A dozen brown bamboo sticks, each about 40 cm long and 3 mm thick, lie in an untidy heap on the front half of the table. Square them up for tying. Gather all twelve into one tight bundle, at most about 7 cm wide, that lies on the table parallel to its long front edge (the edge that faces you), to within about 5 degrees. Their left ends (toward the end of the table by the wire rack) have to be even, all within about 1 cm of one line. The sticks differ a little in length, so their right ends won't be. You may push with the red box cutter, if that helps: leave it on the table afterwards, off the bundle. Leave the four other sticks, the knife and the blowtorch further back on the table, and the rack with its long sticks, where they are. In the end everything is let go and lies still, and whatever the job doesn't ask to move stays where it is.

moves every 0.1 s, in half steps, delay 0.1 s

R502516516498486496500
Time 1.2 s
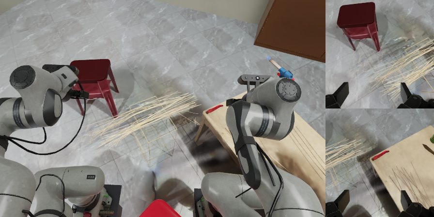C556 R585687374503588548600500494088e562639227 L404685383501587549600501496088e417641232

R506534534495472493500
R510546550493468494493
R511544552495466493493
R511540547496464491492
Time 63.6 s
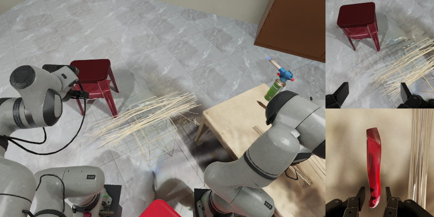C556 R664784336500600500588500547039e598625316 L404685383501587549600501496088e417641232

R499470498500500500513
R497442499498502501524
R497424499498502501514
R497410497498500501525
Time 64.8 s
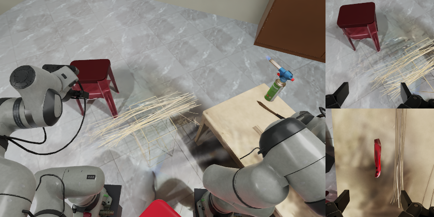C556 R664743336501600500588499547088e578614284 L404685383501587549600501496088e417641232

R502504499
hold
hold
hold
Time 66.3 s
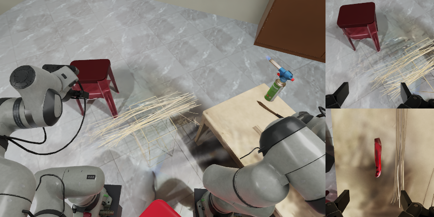C556 R664744336501600499588500547088e579614284 L404685383501587549600501496088e417641232

done
